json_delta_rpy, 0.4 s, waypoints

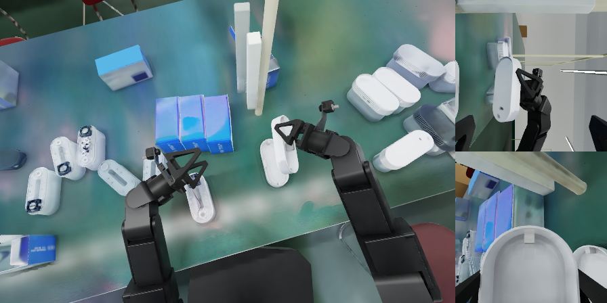R 541 -76 175, 52 69 -51, 9 -64 -77, 71. L 434 150 232, 64 -77 0, 0 1 100, 99. Camera 267 41 763, 33 7 -94, 4 -100 -6

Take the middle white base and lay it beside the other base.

{"right": {"position": {"x": 13.0, "y": -64.9, "z": -50.0}, "rotation": {"roll": -26.6, "pitch": -2.2, "yaw": 2.2}, "grip": 0.30}, "left": {"position": {"x": -7.0, "y": 14.5, "z": -1.2}, "grip": 1.00}}
